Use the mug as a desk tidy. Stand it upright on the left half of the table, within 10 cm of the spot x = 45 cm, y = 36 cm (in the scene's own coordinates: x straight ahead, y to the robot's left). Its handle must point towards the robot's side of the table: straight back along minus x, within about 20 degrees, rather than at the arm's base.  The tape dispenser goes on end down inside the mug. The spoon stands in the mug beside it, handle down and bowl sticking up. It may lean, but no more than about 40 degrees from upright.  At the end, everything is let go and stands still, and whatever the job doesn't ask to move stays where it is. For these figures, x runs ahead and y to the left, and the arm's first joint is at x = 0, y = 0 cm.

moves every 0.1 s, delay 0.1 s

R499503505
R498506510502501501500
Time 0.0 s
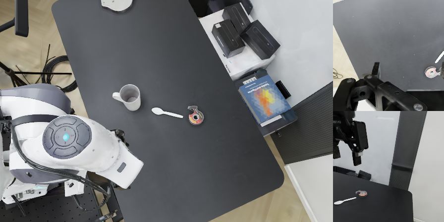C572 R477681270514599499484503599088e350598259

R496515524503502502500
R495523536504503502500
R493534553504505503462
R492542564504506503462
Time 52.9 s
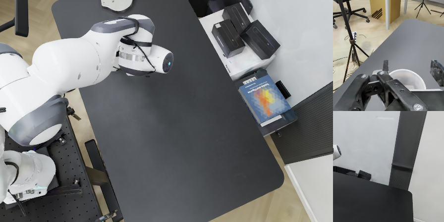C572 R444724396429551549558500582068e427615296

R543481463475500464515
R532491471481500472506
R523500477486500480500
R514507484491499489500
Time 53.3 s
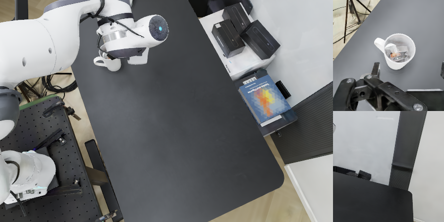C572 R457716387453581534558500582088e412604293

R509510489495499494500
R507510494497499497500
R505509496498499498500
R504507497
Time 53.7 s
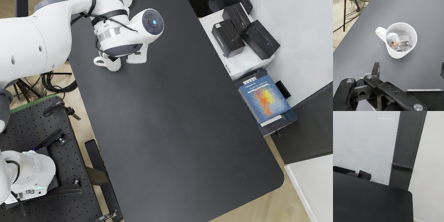C572 R458716385458585530558500581088e409602293

R504507498
R503506499
R503505500
R502504501
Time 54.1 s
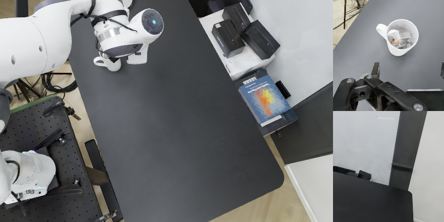C572 R459717384459586529557500582088e409603293

R502503501
R501502502
R501500502
R501499502
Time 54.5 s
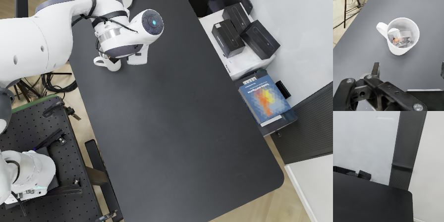C572 R459718384459587528557501582088e410603293

R502498502
R502498502
R501498502
hold
hold
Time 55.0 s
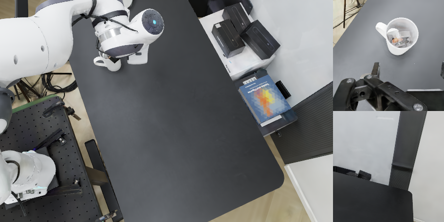C572 R460718384459587529557500582088e410603293

hold
hold
hold
hold
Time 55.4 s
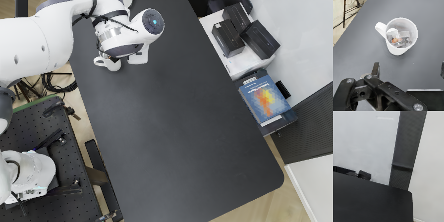C572 R460718384459587529557500582088e410603293

hold
hold
hold
hold
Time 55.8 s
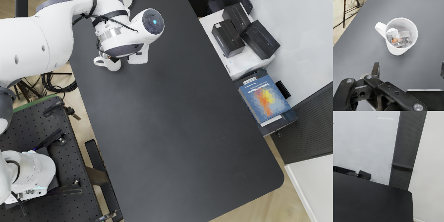C572 R460718384459587529557500582088e410603293

hold
hold
hold
hold
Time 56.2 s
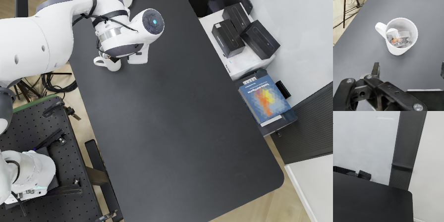C572 R460718384459587529557500582088e410603293

done
